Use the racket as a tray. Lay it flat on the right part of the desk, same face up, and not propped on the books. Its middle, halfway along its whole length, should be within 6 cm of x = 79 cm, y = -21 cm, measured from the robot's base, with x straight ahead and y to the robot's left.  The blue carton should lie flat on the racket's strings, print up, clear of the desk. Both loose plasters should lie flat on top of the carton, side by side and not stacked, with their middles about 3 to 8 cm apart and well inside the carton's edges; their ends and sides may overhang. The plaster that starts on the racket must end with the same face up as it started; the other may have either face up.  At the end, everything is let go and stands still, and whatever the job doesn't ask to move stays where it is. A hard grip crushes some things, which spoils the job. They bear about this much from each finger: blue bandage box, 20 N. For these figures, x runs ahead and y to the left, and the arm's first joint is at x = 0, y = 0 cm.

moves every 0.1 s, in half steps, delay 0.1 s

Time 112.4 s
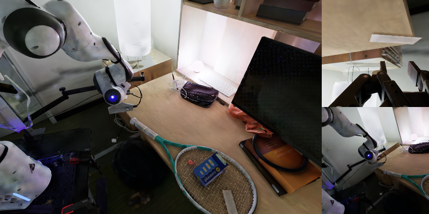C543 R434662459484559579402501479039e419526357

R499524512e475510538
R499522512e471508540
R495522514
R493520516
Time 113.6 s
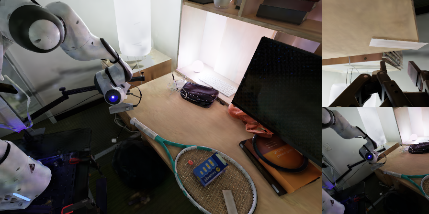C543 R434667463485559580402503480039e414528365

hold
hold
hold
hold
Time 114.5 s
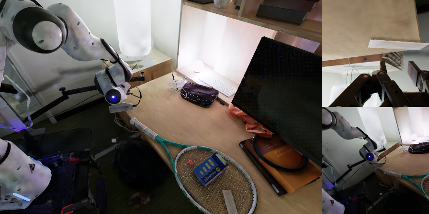C543 R433669467484558580402501480039e413531369

R495534544
R495526536
R502522526
R509518515e478516526
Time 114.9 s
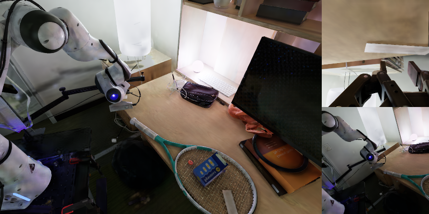C543 R430672473484559579402501479039e409535375

R512518507e474512526
R506516502
R500514504
R500512498
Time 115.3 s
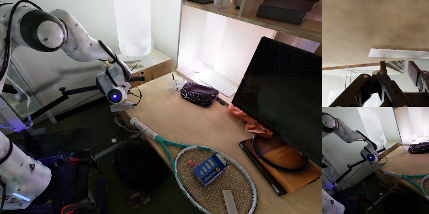C543 R431674474484559579402502480039e406536377

R503510492e479504514
R503510484500498500500e477502514
R500510478498494500500
R490510471496482500500
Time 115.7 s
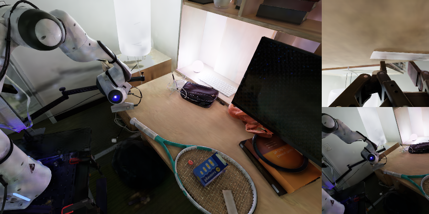C543 R433675473484558580402502479039e405537379

R486510467492474499500
R487510459490464499500
R489510455488460497500e500500500
R493510455488460497500e500502500
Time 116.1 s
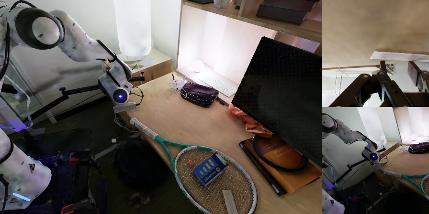C543 R431675470473560575406502465039e404537379

R495512456486458495500
R495512458486458493500
R497512462486458493500
R501512464488460493500
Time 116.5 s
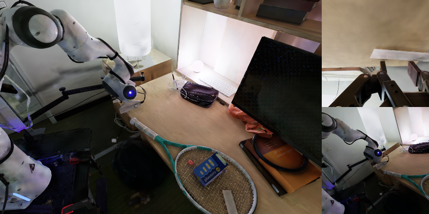C543 R431675464460565565416502447039e404536379

R505512464488460493500
R511514465489464491500
R517516463487466489500
R527516460485472487500
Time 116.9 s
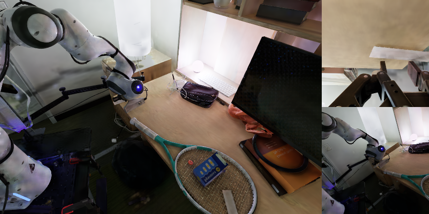C543 R432675459452569554427502432039e404537379

R535516459483478485500
R546516451481486483500
R552516446479490480500
R561516436478494478500
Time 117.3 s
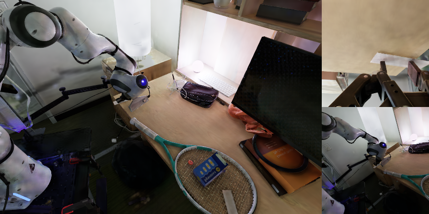C543 R438675454453575545432502426039e404537379

R567516431478496476500e503488488
R572516427478498476500e505486486
R570514425478500476500
R568510423478500476500
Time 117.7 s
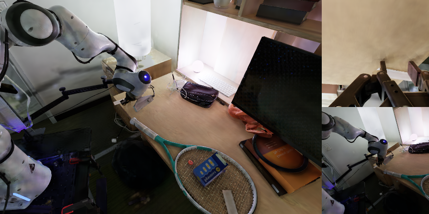C543 R447676447460584537433501425039e404536379

R564510423480500476500
R543510437483498481500
R528498450483502483500
R519488459479506484500
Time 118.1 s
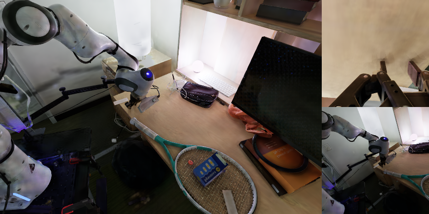C543 R456676440467589531433501426039e403535378

R513474465477518486500
R508462473477530488500
R504458476479540490522
R502460476481546491522
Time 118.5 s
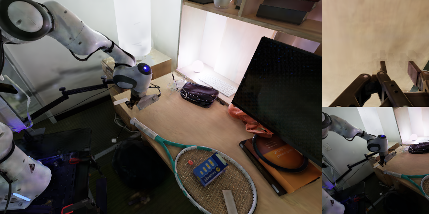C543 R459672437475593525424497436043e399532378

R500468476482550493519e472460476
R498476476482550493510e476464478
R498484478482552495500
R498486480482552495500
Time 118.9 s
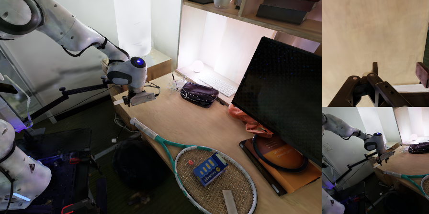C543 R459669437483596523409494458062e394529377

R497490482486536495500
R497492484492520495500
R499496484496508496500
R501496482
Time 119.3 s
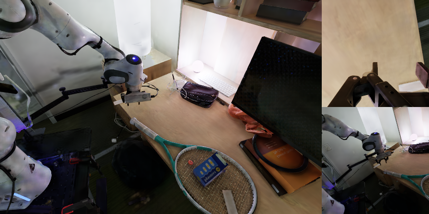C543 R459668436486597521404492473062e392528377

R503494482
R501494486
R499494488
R496496494
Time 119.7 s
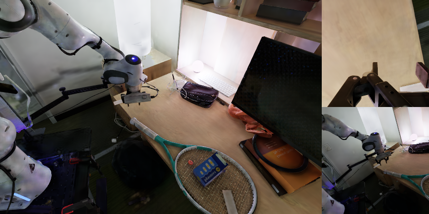C543 R460668434488597520404493474062e391527377

R496498498
R496500502
hold
hold
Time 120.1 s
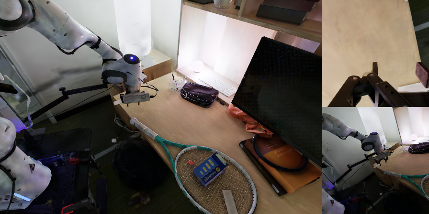C543 R459667434488597520404494473062e391526376

R504502500
R504502500
R504502500
hold
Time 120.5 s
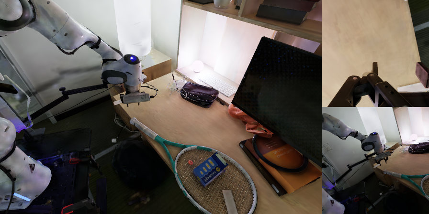C543 R459667434488597520404494474062e392526376

hold
R502500504
R502500504
R483500513506496500460
R462500523514494501460
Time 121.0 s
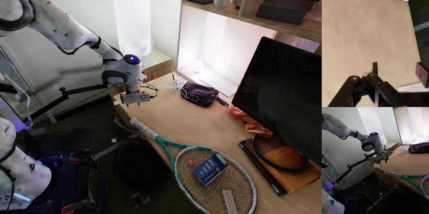C543 R459668434488597520404493474058e392526375

R439502534526492504460
R423500536536490505460
R415500532540488505460
R414496528544488505470
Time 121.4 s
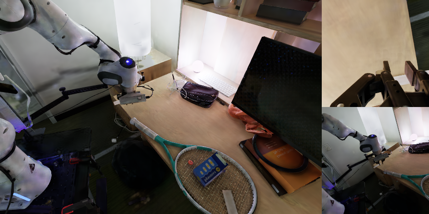C543 R449669441485593532405495469021e392525374

R416496528544488507479
R418496530544488507488
R419500536540490507500
R417504542538490507500
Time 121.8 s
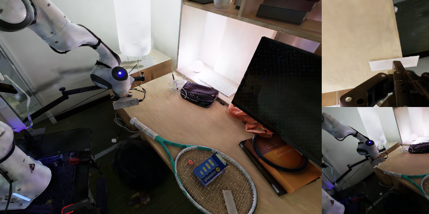C543 R436669447479584550407498464000e394523372

R422506544534490507500e514508503
R430512545524492504500e507512511
R442518546516496503500
R455528543510498501500
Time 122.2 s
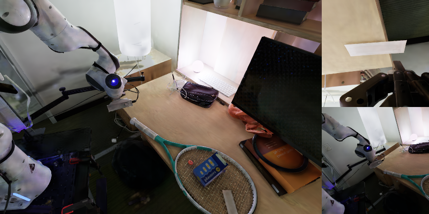C543 R425669454475577558408499461000e394524373

R465540543
R481548535
R494552524
R505550512
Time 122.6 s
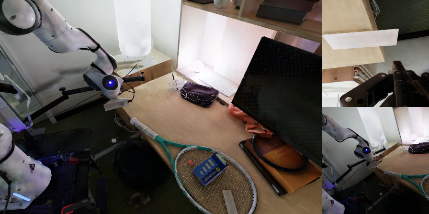C543 R419672458473575560408499460000e394526375

R512546505
R516536495
R523528488
R530522480
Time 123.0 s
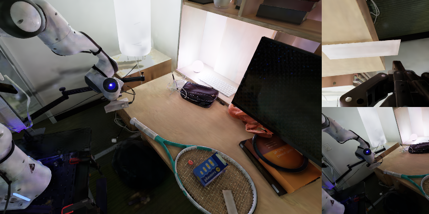C543 R419676458473576559408499460000e395528376

R536518473500502496500
R537516465498502496500
R535514457496502496500
R534514448492502493500
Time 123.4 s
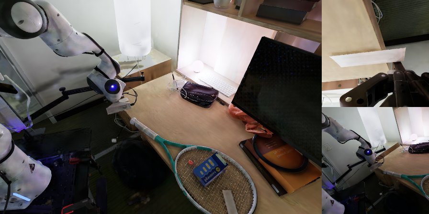C543 R425677455475577559407499462000e396529376

R534510442490504493500
R537508437486506493500
R539502435486506493500
R541498433484508495500
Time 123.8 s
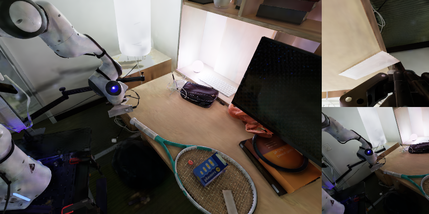C543 R430679447479581555407501464000e397528375

R541496433484510495500
R541494435484510495500
R539494437482510495500
R532484446484508495500
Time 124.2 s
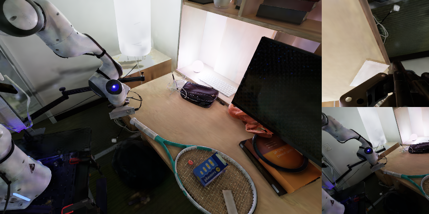C543 R436678439484586549405501467000e397526373

R525474456484508497500
R518458471486514497500
R511446483488522497500
R510454501488534497540
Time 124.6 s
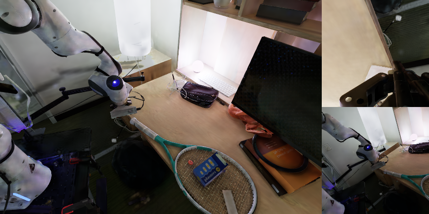C543 R441674436489589544404501473000e396523371

R511466513486542499540
R505484510488532499540
R509498513488530501540
R515504513488530501540
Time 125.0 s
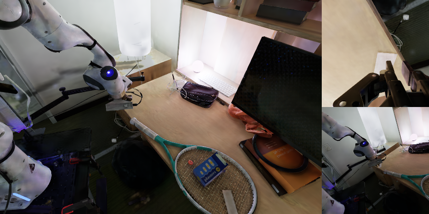C543 R442669438496591541401501490029e392520370

R523508516488530499532
R521512516490524499523
R517516513492520499514
R517520511492518499505
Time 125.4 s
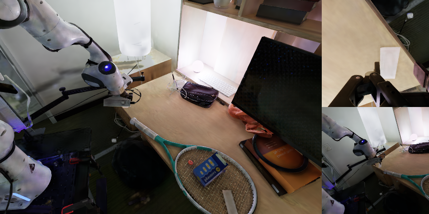C543 R444667441500592538400499502062e390521371

R519520511490518497500
R521520514490516497500
R519518513492516497500
R513518509494510498500
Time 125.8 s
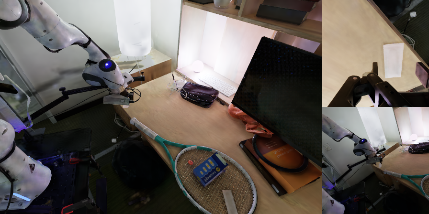C543 R446667443503593536400499510062e389522372

R512518503494508498500
R510518499494504498500
R510518497494502498500
R508516497
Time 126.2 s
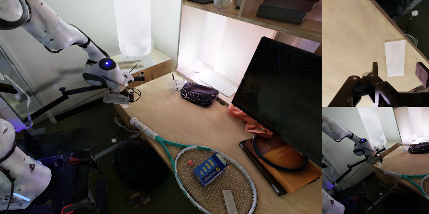C543 R446668444504594535401499512062e388523374

R506516496
R504516498
R502512500
R500506502
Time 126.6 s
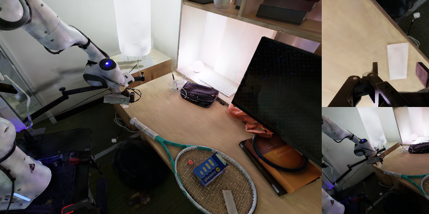C543 R447670444505594533401501512062e387524375

R500502500
hold
hold
hold
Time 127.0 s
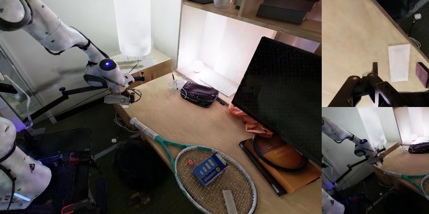C543 R447670444505594533401501513062e387525376

R498496500
R496496500
R496496500
R498496500
R498496500
hold
R500496500
R495502508502490500500
R491506515502480500500
R490514521500474500500
R494520526500474500500
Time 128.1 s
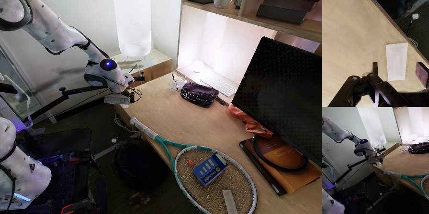C543 R446670445502594534400500507062e387525376

R498526526500480498500
R502534524500486498500
R505536518500490498500
R505536514498494498500
